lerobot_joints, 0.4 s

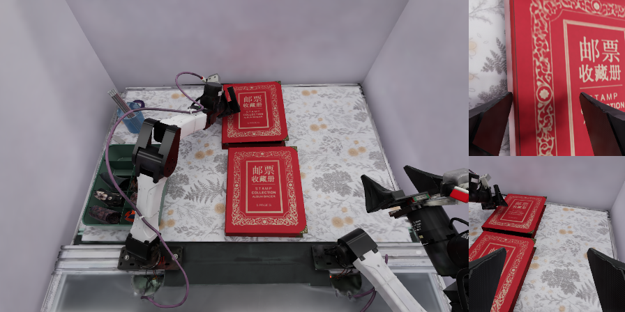R joints 26 9 60 -49 14 -1, 110 -295 374, 98 21 5, 21 -98 2, 93. L joints -22 133 97 3 -2 -30, 573 62 71, 80 -28 -54, -4 -91 41, 80. Camera -128 21 852, 52 2 -86, 0 -100 -2
{"right_j1.pos": 26.0, "right_j2.pos": 8.5, "right_j3.pos": 59.9, "right_j4.pos": -48.6, "right_j5.pos": 14.2, "right_j6.pos": -1.4, "right_grip.pos": 100, "left_j1.pos": -22.4, "left_j2.pos": 132.7, "left_j3.pos": 96.6, "left_j4.pos": 3.4, "left_j5.pos": -2.3, "left_j6.pos": -30.4, "left_grip.pos": 87}

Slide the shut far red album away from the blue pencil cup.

{"right_j1.pos": 26.0, "right_j2.pos": 8.5, "right_j3.pos": 59.9, "right_j4.pos": -48.6, "right_j5.pos": 14.2, "right_j6.pos": -1.4, "right_grip.pos": 100, "left_j1.pos": -27.9, "left_j2.pos": 139.3, "left_j3.pos": 103.6, "left_j4.pos": 0.7, "left_j5.pos": -5.5, "left_j6.pos": -34.6, "left_grip.pos": 86}
